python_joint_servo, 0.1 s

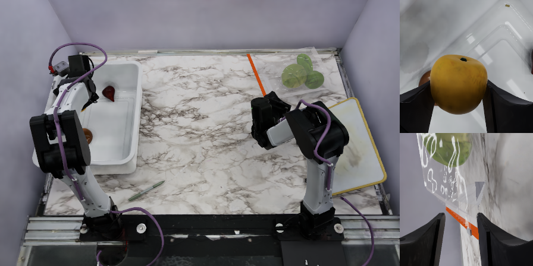R joints 22 116 44 44 55 106, 459 -240 67, 78 -56 -29, -31 6 -95, 42. L joints 11 104 76 -28 -30 -29, 407 459 119, 38 59 -72, 77 -63 -11, 55. Camera -195 16 970, 50 2 -87, 0 -100 -2
right.servo_j([0.393, 2.017, 0.773, 0.761, 0.957, 1.844])
right.gripper.move(0.042)
left.servo_j([0.190, 1.815, 1.327, -0.494, -0.518, -0.499])
left.gripper.move(0.055)

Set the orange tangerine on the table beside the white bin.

right.servo_j([0.394, 1.950, 0.831, 0.544, 0.954, 1.953])
right.gripper.move(0.065)
left.servo_j([0.112, 1.753, 1.545, -0.852, -0.568, -0.587])
left.gripper.move(0.042)
